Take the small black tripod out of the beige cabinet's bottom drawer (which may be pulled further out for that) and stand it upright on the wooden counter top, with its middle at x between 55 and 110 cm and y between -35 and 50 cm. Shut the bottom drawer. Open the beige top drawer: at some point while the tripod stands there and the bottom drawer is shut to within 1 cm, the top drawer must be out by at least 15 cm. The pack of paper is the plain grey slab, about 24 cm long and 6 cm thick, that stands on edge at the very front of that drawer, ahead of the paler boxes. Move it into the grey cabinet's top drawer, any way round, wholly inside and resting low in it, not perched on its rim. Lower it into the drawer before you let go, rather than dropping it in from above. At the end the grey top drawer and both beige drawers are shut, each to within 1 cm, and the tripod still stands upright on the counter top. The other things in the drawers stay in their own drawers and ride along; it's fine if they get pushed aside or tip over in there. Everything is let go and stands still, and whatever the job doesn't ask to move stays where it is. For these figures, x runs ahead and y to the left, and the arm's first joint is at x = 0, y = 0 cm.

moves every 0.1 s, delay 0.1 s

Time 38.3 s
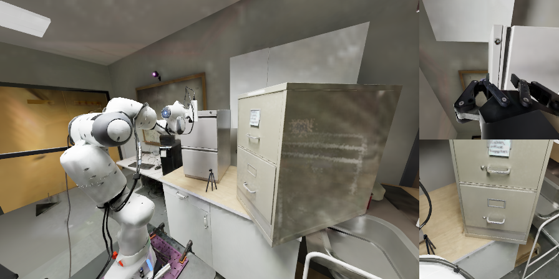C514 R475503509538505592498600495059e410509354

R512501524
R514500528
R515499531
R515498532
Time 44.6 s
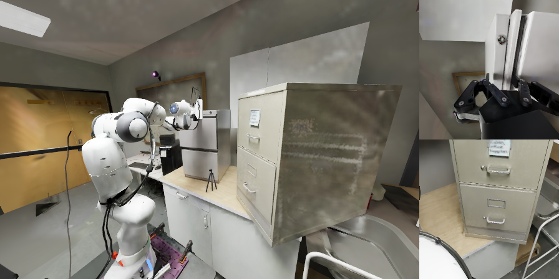C514 R482503523538512592495599489059e416510366

R484449464507501496500
R485449464507501496500
R487455470507500496460
R489462475508500496460
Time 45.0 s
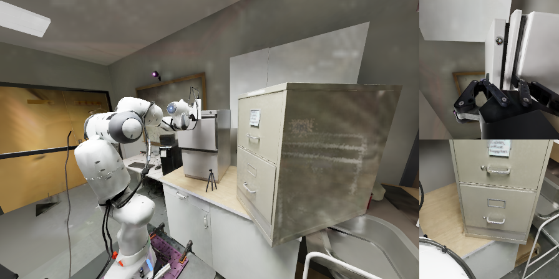C514 R480504519538512592495599489058e414509362

R492467480508500496460
R493469483509500496460
R494471486509500496461
R495473488508500496471
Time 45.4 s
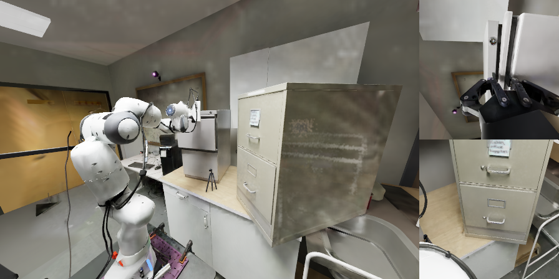C514 R479508517538513592495599488024e413509360

R495473487508500496480
R495475487507500496484
R492477481507501496485
R490479476506501497485
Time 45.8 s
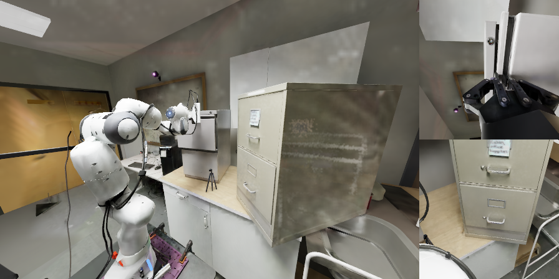C514 R479509516538510592496600491015e413509359

R486484467505501497490
R483490460504500498490
R479493451503500499490
R476495445
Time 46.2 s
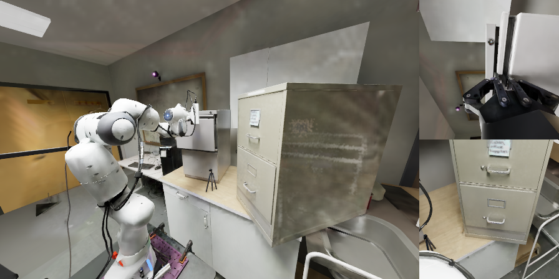C514 R476509511538507592498600494014e411509355

R479496451
R479497449
R478497448
R482497456
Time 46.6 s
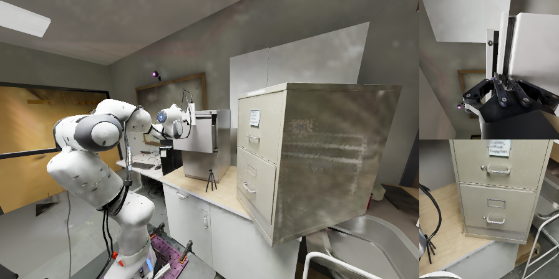C514 R472508499539505592498600495014e406511344

R481497454
R479497451
R482498457
R481498454
